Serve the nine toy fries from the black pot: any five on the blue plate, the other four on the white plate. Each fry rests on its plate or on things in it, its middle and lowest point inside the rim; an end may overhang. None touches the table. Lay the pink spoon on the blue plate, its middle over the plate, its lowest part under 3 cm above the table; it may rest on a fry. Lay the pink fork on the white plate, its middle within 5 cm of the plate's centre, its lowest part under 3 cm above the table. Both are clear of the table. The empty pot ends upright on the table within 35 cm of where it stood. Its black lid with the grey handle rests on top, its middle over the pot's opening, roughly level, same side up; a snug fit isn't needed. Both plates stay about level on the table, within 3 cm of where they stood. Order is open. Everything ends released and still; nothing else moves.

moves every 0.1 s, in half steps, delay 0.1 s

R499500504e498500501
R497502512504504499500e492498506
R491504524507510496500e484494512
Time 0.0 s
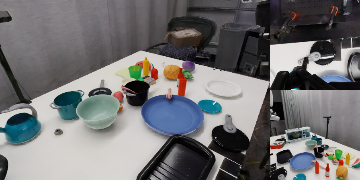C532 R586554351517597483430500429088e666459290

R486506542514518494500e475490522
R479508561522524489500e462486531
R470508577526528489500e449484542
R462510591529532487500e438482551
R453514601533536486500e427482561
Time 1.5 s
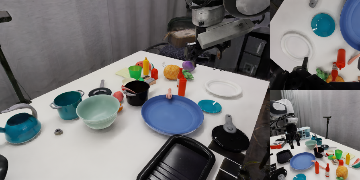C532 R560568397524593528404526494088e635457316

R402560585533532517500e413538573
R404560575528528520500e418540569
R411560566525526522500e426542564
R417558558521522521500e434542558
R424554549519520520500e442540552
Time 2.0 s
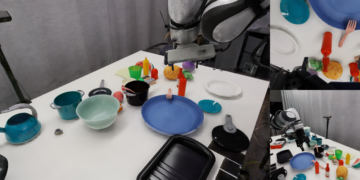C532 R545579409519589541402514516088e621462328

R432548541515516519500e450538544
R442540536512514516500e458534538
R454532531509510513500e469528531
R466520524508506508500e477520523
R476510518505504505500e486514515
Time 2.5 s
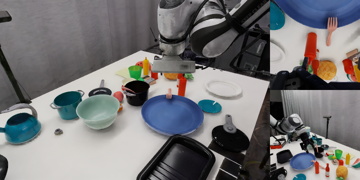C532 R535588414514587547403503525088e613468334

R486502513
R489498511
R492498508
R492500508
R494500507
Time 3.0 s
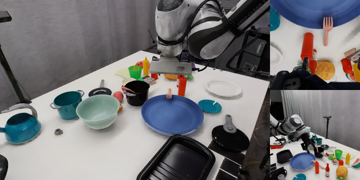C532 R533588416514587547404501526088e612469335

R496502505
R499502504
hold
hold
hold
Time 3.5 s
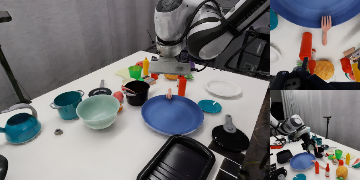C532 R533589416514587548404500527088e612469336

hold
hold
R504528507500500500460
R508556515500500500460
R508554515500500500460
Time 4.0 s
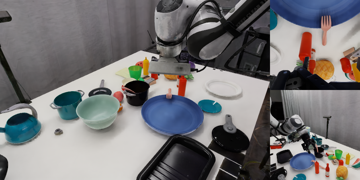C532 R532589417513587548404500526085e611470336

R511570520500500500460
R511576526500500500465
R508556523502502501475
R506558529502502501485
R504552530502500501495
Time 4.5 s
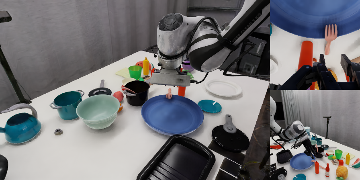C532 R534601419513587548404500526035e608474341

R504550530
R504538524
R504532524
R502526521
R502524521
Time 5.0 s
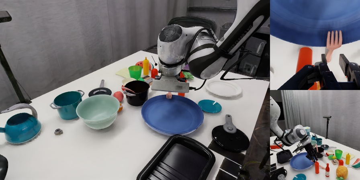C532 R535611423513587548404500526030e604479345

R503522519
R503520518
R503518518
R503516518
R505516518
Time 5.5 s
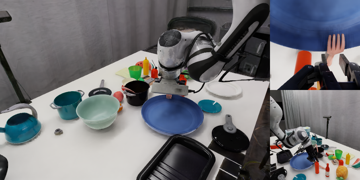C532 R536615425513587548404500526030e603482347

R504512516
R503506513
R504502509
R502500509
R502498507
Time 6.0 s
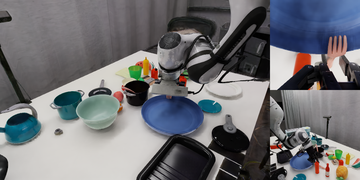C532 R536617426513587548404500526030e602483348

R502498507
R502498507
hold
hold
hold
hold
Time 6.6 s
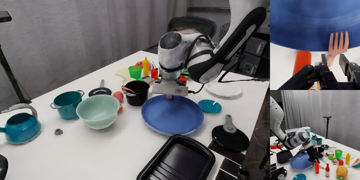C532 R536616427513587548404500526030e602483348

hold
hold
hold
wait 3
R502500499500502500471
R505500497500502500471
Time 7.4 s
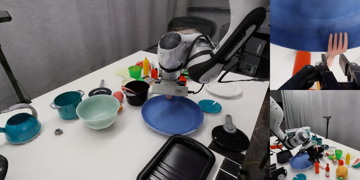C532 R536616427513587548403500526029e602483348

R505500497498500499473
R505500497499500498483
R505452497501500498490
R505404497501500498490
R507358498503502497490
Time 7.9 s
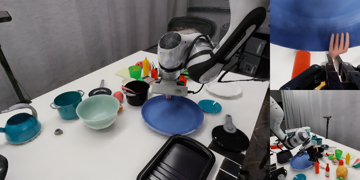C532 R536615428512586549404499527011e602482347

R513326491504504495490
R530320483504504493490
R546328478502504492490
R578378474503502490490
R603422475500502492490
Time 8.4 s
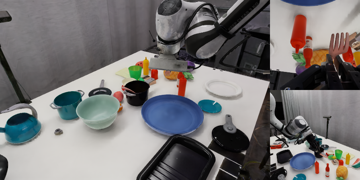C532 R535586431513583554404496529011e610472340

R596464475498502491490
R605494482500502492490
R605510488502500492490
R593514489502500494490
R593518489503500497490
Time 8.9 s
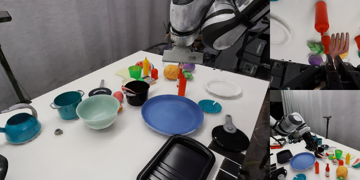C532 R548581431517582555405499531011e618466335

R594520489504500499490
R582516490
R586518489504500499490
R590518490504500499490
R578514489
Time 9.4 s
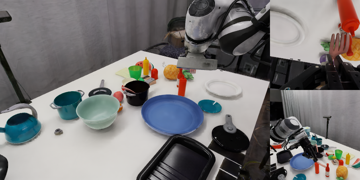C532 R564586432520579558405501532011e622464334

R582518488504500501490
R588518489506502502490
R578516489
R582518488504502501490
R586518491504500499490
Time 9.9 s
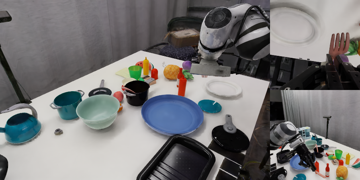C532 R578592433522577560406501534011e625463335

R576514490
R580518489504500501490
R584520490504502501490
R574516489
R576522490504502501490
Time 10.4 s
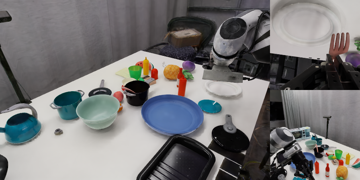C532 R592597435524574563406501535011e627463336

R579528491
R567526490502500501490
R567540492502502501490
R558546493
R552550494502502501490
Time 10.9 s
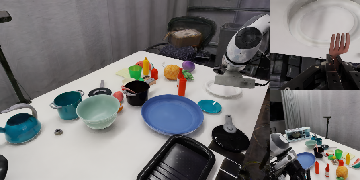C532 R605602435526571565407500536011e628464338

R538540492
R525538492
R514534494500500500490
R509532496
R508530500
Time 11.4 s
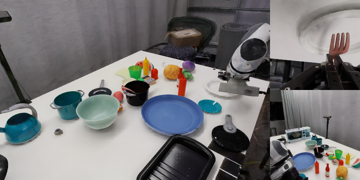C532 R611609434527570566407500537011e626466343

R508526502
R507522504
R507520504
R509518505502500499490
R509516505
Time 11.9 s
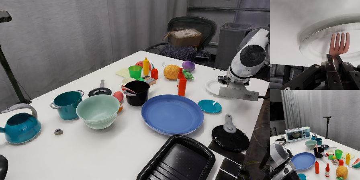C532 R611614434526571566407500537011e624469345

R507510504
R507506504e511502511
R505500504e512500508
R506498502
R506498502
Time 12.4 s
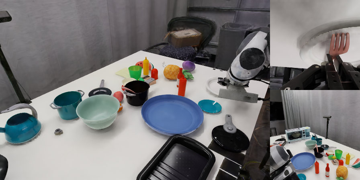C532 R612616434527570566407500538011e624470347

R504498501
R504498499
R504498499
R505500497
R503500497
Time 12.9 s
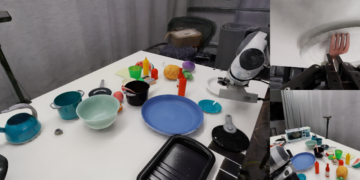C532 R612616435527570567407500537011e624470348

R503500497
R501500496
R501500496
R501500496
R501498496500500500536
R501498496500500500536
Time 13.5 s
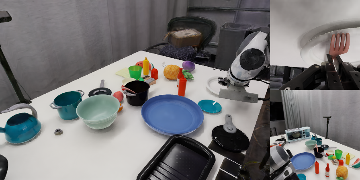C532 R612616435527570567407500538011e625470347

R499450496495500503535
R498402499488500505525
R494364498476500510515
R495376495476498512506
R494378490473496515500
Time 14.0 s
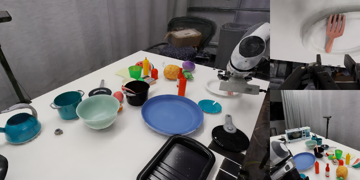C532 R612607435528573562408502539046e629466342

R496408486477496514500
R476418483471486515500
R473440484478486512500
R462438487475480514500
R465448490482482514500
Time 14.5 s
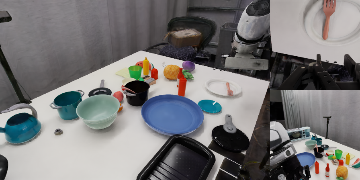C532 R610591434522584550407503535046e639459330

R449452490475474514500
R433456487471468515500
R415466484467462514500
R402472485465458513500
R401480489464456509500
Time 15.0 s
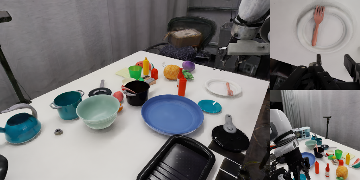C532 R602585430509593536402502520046e640458326

R404486494465458505500
R398490500472454503500
R393496503477452502500
R418500510485466502500
R414502509491466502500
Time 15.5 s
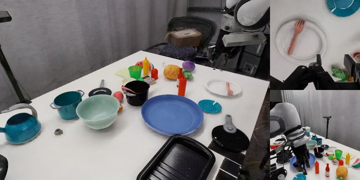C532 R587584426500598519400501494046e637458327

R410500508496460501500
R421498509498466501500
R411496506499464504500
R405496505499460504500
R421496509499468504500
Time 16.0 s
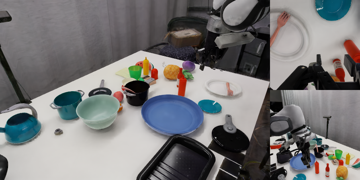C532 R573585423497599515405502469046e632460330

R413496507499464504500
R405498507499458504500
R419496508499466504500
R411498506497464503500
R405498505497458503500
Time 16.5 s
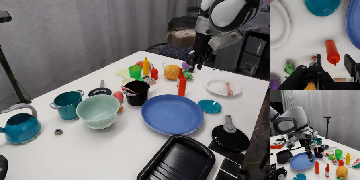C532 R561585421493599514414502449046e628462332

R421496507497468503500
R411498506497464503500
R405498505497458503500
R419498506499466504500
R411498506499464504500
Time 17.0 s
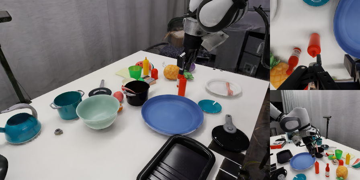C532 R548586419490599512431502428046e624464336

R405498505497458503500
R392498501497452503500
R384500501497448503500
R380502499497446503500
R381502502497446503500
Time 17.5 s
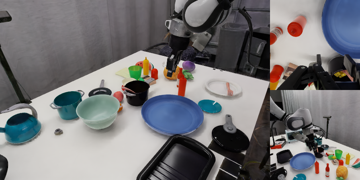C532 R533586416488599508454502411046e619468340

R383502502497446503500
R382502504497444503500
R384504507497444503500
R384504507499444504500
R385506509499444504500
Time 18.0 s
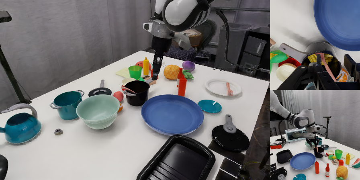C532 R516587412486599502484500401046e612474345

R385506509499444502500
R386510507499444502500
R384512507499444502500
R390524509499446504500
R400530509499452504500
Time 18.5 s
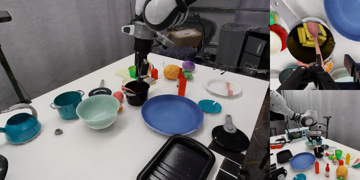C532 R498588409486599496523499403046e604485352

R416532512499460504500
R436538513501472502500
R453538514501482502500
R465534513501488502500
R472528511501490502500
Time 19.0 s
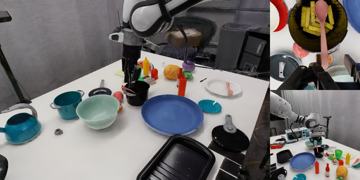C532 R488594408487599493542499409046e597496356

R476522510501492502500
R476520510501492502500
R477518508501494502500
R475520508501494502500
R477518508501494504500
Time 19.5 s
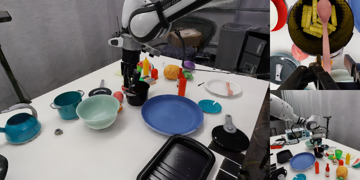C532 R488598409488599492545499411046e596499357

R477512508501496504500
R477506508
R476502510
R476502510
R478502511
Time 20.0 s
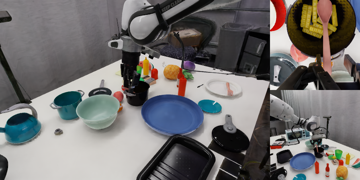C532 R487600409488599492546498411046e596500358

R481504507
R486504504
R489502503
R495500503
hold
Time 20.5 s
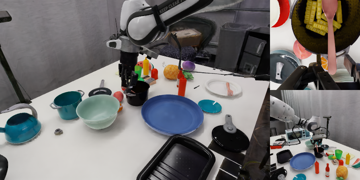C532 R485600409486599492547499412046e595502358

hold
hold
hold
hold
hold
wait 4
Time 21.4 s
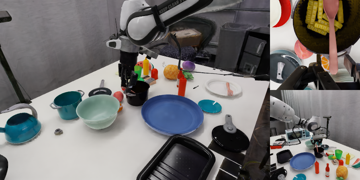C532 R485600410486599492547500412046e594503358

hold
R501498496501498498460
R501498496501498498460
R501498496500498500460
R502498499500498500467
R502496499500498500477
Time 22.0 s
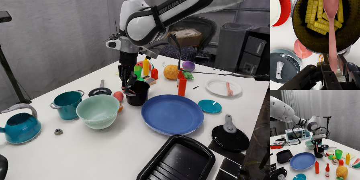C532 R484601409486599492548500412019e594502358

R502496499500500500487
R502450499500500500488
R502404499500500500488
R505364497501500498490
R508340492
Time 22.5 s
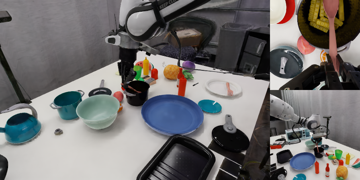C532 R484594410485599494549502413013e595500357

R523348477499496489490
R537368465502496484490
R553430451505494481490
R564484441508494479490
R561518446505496481490
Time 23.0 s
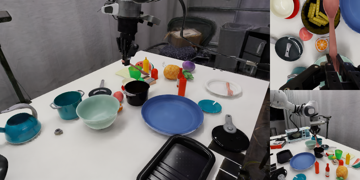C532 R488569407491600497552502415013e599489352

R566542444505496481490
R566548444509496482490
R555540453508496486490
R555542451510496486490
R556542449512496487490
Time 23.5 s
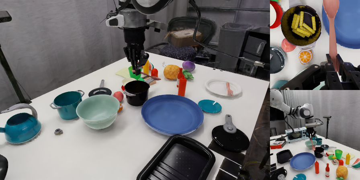C532 R499576398504600501557498418013e602482347

R548536455511496491490
R549540449511496489490
R552542446513496489490
R543534452513496491490
R546538448513494491490
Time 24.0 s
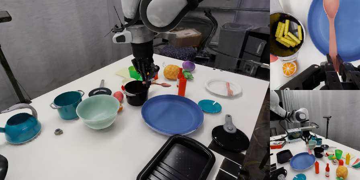C532 R508584390513599507560498420013e605478344

R550540448513494489490
R542532456513496491490
R545536452513496491490e507478467
R546540448515494492490
R539532457515494492490
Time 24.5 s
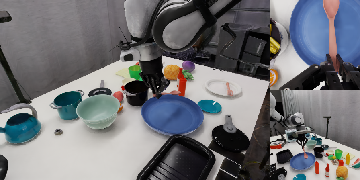C532 R518592382520597513563497423013e606475340

R544536454515494492490
R546540455515494490490
R537534463514494494490
R536540462514494494490
R533540464514494494490
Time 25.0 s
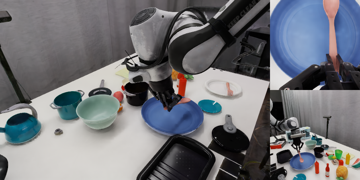C532 R527601374527594521567497426013e606473335

R530540467514494494490
R518528474511496497490
R507528481508498500490
R499528489508498502490
R496530493506498502490
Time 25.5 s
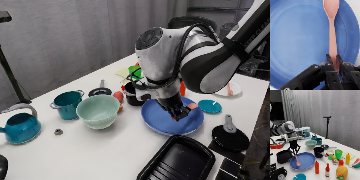C532 R533607369532591528569498428013e605473333

R492532492506498502490
R488532490
R486532490504498501490
R486532490
R486530492504500501490
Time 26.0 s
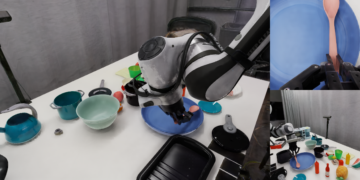C532 R535611368533590530570498429013e603474334

R486528492
R483522493
R481516495
R481512495
R480510497
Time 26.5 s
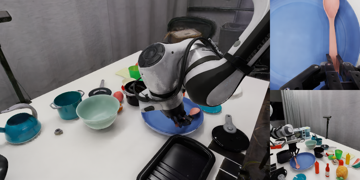C532 R536613368534589531570498429013e602475334

R482510497
R486508498
R490504499
R494502500
hold
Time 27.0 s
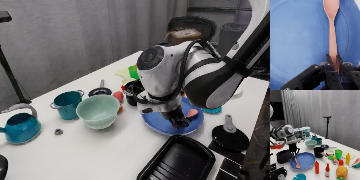C532 R534615367532589531570500429013e601476334

hold
hold
hold
hold
R502498499501498498516
R502498499501498498516
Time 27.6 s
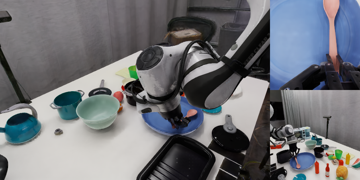C532 R533615367532589531570500429013e601476334

R497466503495504505516
R492434508489508511507
R479424523479516521500
R471426536473520530500
R464442546469522535500
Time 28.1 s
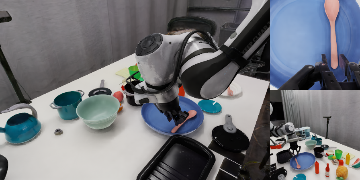C532 R531610368529591528568501426029e603474335

R461458549466522538500
R455472548468522539500
R452476547468522541500
R448478544470522541500
R444480545471522544500
